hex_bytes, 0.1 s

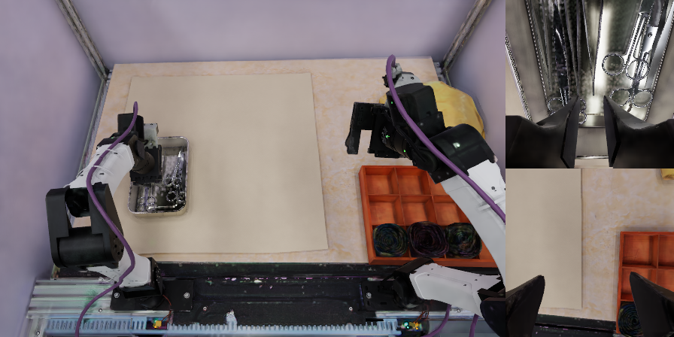R 229 676 431, -13 69 71, 99 15 3, 89. L -301 906 458, 1 95 32, 100 -3 6, 23. Camera 960, -3 88 48, 100 3 0

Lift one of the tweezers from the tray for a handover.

800800800800800800000800800800800800800BF1
